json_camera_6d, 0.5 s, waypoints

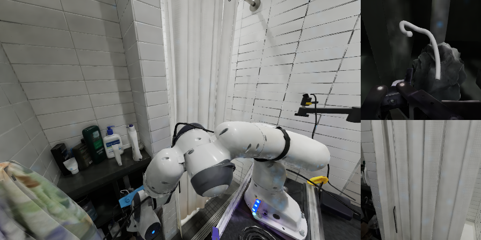R -313 489 733, -59 10 80, 76 -24 60, 85. Camera 575, -4 -94 -33
{"arm": {"position": [-0.313, 0.489, 0.733], "rotation": [-0.247, -0.967, -0.064, 0.765, -0.235, 0.600], "gripper": 0.085}}

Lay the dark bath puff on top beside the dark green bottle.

{"arm": {"position": [-0.316, 0.493, 0.736], "rotation": [-0.266, -0.962, -0.060, 0.757, -0.247, 0.605], "gripper": 0.021}}
